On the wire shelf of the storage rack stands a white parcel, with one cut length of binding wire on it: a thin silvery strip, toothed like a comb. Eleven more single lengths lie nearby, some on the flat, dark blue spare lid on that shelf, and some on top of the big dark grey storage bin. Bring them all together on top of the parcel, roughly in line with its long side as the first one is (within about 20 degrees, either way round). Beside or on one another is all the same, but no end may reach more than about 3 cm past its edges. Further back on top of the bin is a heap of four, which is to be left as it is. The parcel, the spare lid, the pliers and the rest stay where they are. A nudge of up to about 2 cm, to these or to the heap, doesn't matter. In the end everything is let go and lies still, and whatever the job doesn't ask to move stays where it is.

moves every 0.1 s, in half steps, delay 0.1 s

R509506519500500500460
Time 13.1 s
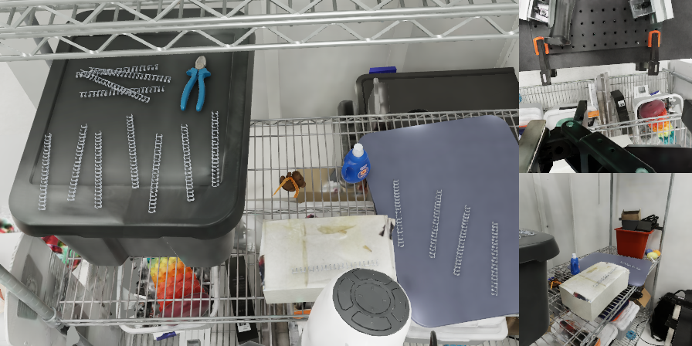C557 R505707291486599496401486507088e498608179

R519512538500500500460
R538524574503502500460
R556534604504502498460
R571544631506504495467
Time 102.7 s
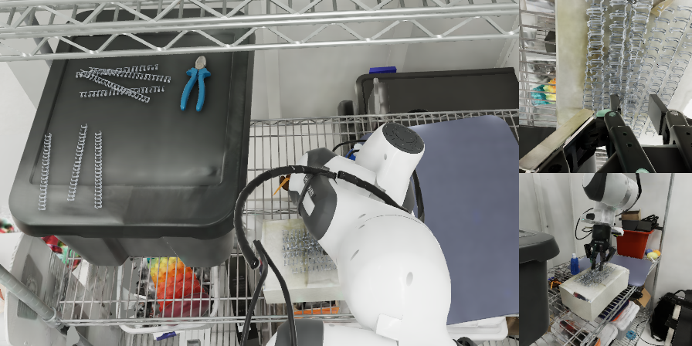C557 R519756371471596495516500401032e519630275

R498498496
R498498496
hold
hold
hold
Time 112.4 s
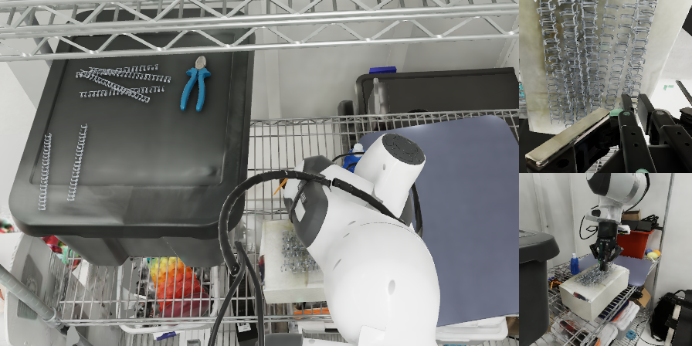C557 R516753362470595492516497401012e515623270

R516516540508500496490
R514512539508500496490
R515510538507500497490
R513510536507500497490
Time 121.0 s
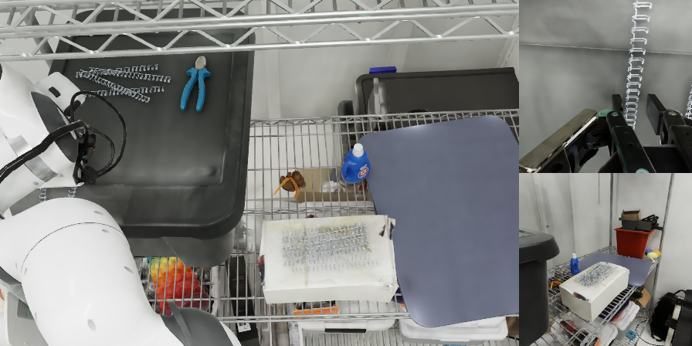C557 R401712399499596529400500498024e463641277

R501504498500498500481
R501502498500498500488
R501502498500498500488
R503478500500498500488
R504456498
R533428489500492500490
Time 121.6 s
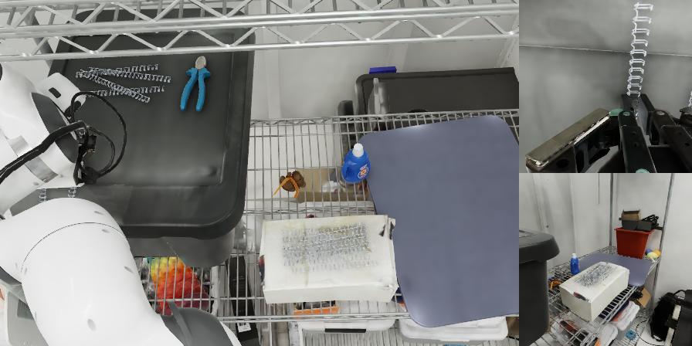C557 R401712399500596529400500498012e463640277

R561404480500486500490
R609418464500474500490
R646442446497464500490
R665472430495454504490
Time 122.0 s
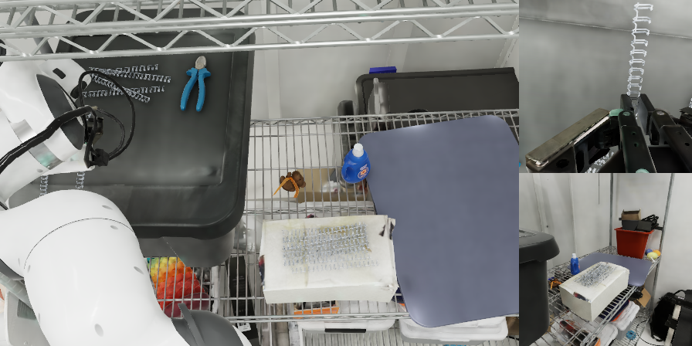C557 R410701399500595530400503491012e468632273

R669492421495448507490
R665500416497446508490
R660500412500444507490
R655498413501442508490
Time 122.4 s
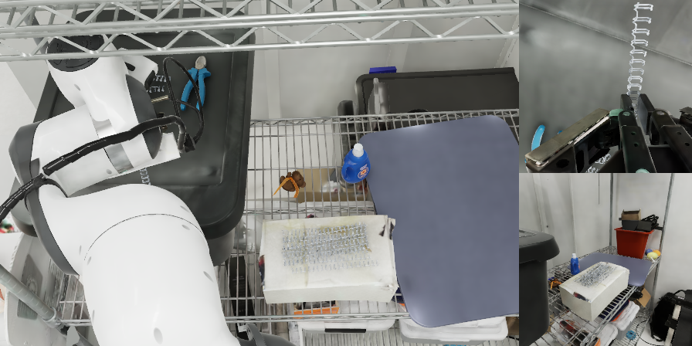C557 R438699393493596526406502467012e483618264

R653494419504442508490
R652490424506444509490
R652490431507444507490
R651488435507444507490
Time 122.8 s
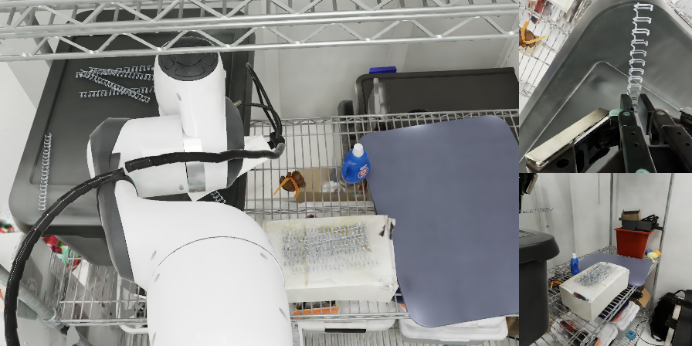C557 R464699382485597520419500441012e493609254

R649488439508444506490
R649490439505444506490
R648492440504444505490
R644508445504444505490
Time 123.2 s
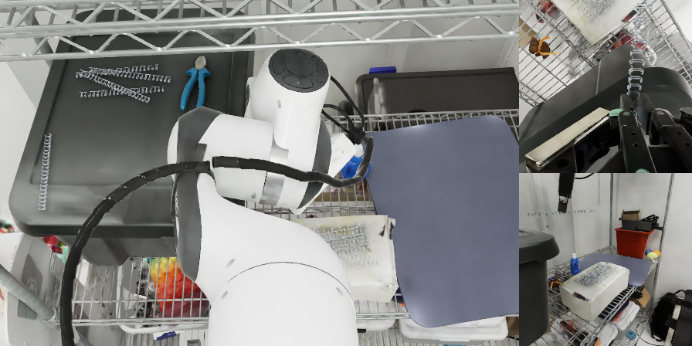C557 R490700373479597516438500421012e499606247

R641526450505444506490
R615566462504444508490
R593600473504444508490
R553638491504444508490
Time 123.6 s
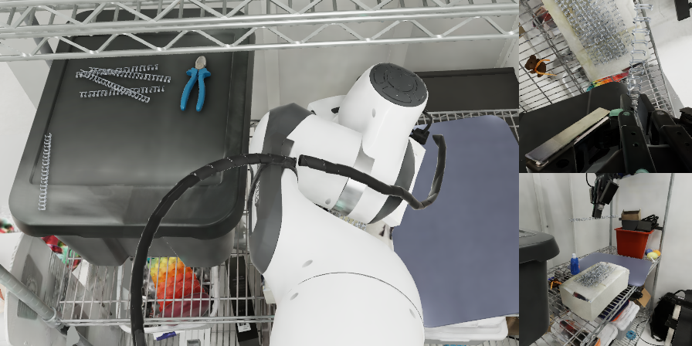C557 R513706364476597508463499407012e504606247

R523662506504444508490
R506662519507446507490
R499654529508446506490
R499632533510454507490
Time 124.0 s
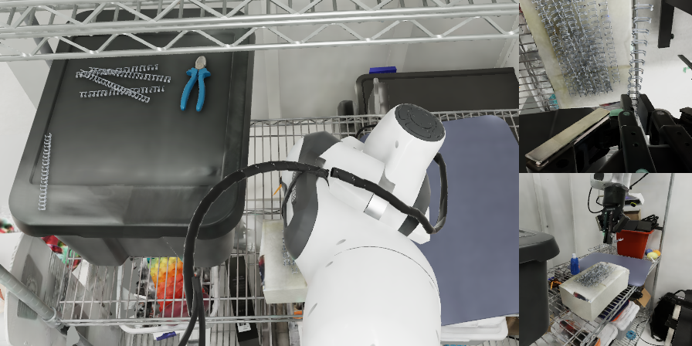C557 R519729359473596498491495400012e508612256

R501612537511458505490
R506586541512470504490
R508572540510478503490
R508554540510486503490
